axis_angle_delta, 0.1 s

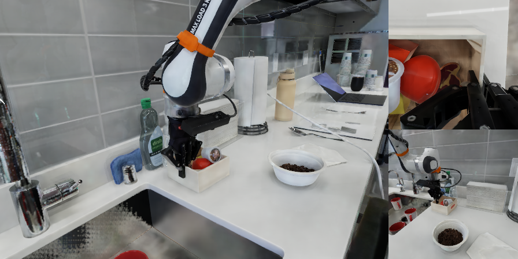R 537 38 40, 0 2 -100, 5 100 2, 5. Camera 100 453 370, 65 -69 -32, -74 -68 -4

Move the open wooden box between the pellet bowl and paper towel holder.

position: 0.5 -0.2 -0.7; rotation: -0.91 0.03 -0.42 1.1; gripper: 0.0
